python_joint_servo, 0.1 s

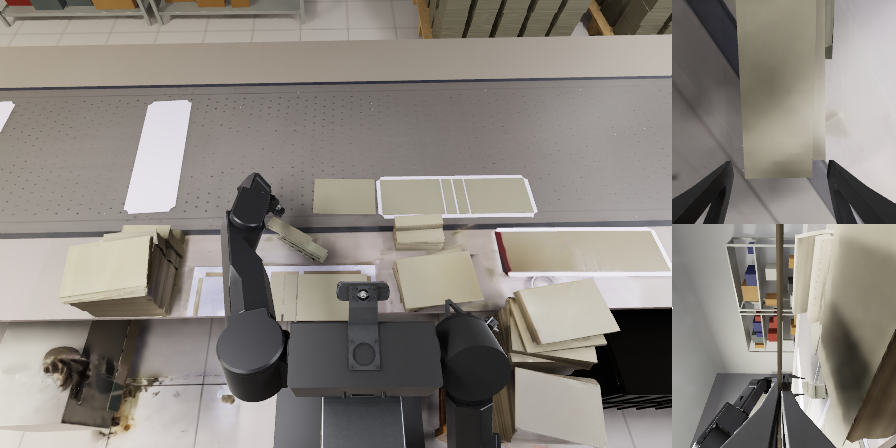R joints 40 7 -20 -110 -109 17 34, 224 -278 131, 95 30 1, 1 1 -100, 2. L joints 70 -14 -113 16 -32 -50 63, 561 285 44, -15 -23 -96, -85 52 0, 63. Camera -159 43 1249, 50 0 -86, 0 -100 -1
right.servo_j([0.699, 0.114, -0.344, -1.914, -1.901, 0.297, 0.596])
right.gripper.move(0.002)
left.servo_j([1.226, -0.247, -1.979, 0.277, -0.556, -0.876, 1.094])
left.gripper.move(0.063)

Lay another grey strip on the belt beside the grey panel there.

right.gripper.move(0.000)
left.servo_j([1.225, -0.242, -1.981, 0.267, -0.558, -0.874, 1.098])
left.gripper.move(0.049)
